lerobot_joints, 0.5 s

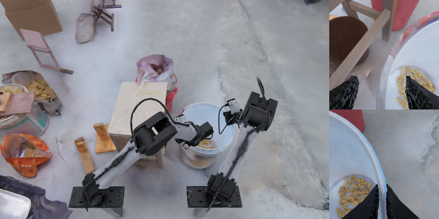R joints -31 142 71 15 -38 -40, 463 -384 336, 68 30 -66, 38 -92 -3, 9. L joints -59 150 99 -32 -46 -82, 352 -114 351, 66 29 -70, 43 -90 3, 56. Camera -165 -41 1296, 57 0 -82, 0 -100 -1
{"right_j1.pos": -30.8, "right_j2.pos": 142.0, "right_j3.pos": 70.6, "right_j4.pos": 14.8, "right_j5.pos": -38.0, "right_j6.pos": -40.5, "right_grip.pos": 9, "left_j1.pos": -58.8, "left_j2.pos": 149.6, "left_j3.pos": 99.4, "left_j4.pos": -31.8, "left_j5.pos": -45.7, "left_j6.pos": -82.0, "left_grip.pos": 60}

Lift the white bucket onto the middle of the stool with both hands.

{"right_j1.pos": -30.7, "right_j2.pos": 141.7, "right_j3.pos": 70.7, "right_j4.pos": 13.4, "right_j5.pos": -37.6, "right_j6.pos": -39.9, "right_grip.pos": 0, "left_j1.pos": -59.0, "left_j2.pos": 152.6, "left_j3.pos": 100.0, "left_j4.pos": -29.7, "left_j5.pos": -45.7, "left_j6.pos": -82.3, "left_grip.pos": 59}
